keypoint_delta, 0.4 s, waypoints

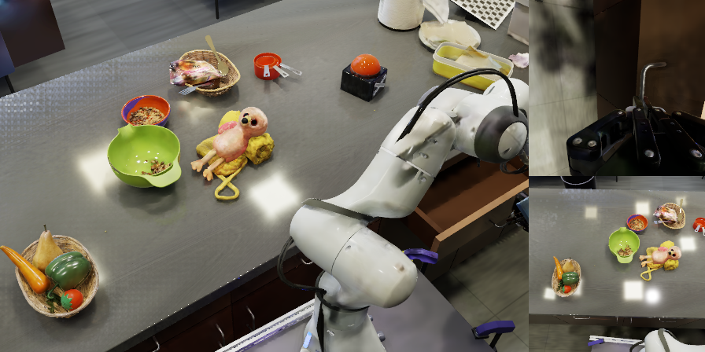R 676 1215 972, -30 86 41, -48 -51 71, 6. Camera 1118, 0 73 68, 100 0 0

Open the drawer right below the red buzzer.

R497497497506502497511509490
